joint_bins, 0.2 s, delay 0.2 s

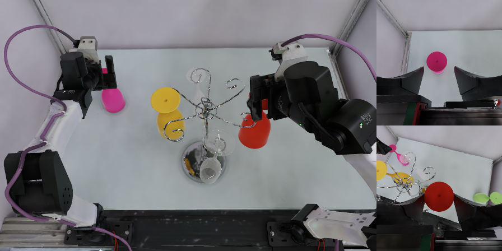R joints 42 66 94 -62 20 15, 238 -156 369, 81 28 -51, 30 -95 -5, 74. L joints 2 86 64 -5 2 1, 449 317 212, 90 0 -44, 0 -100 0, 84. Camera -178 5 941, 51 3 -86, 1 -100 -3

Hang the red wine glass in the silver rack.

128 128 128 128 128 128 103 128 128 127 129 128 128 254
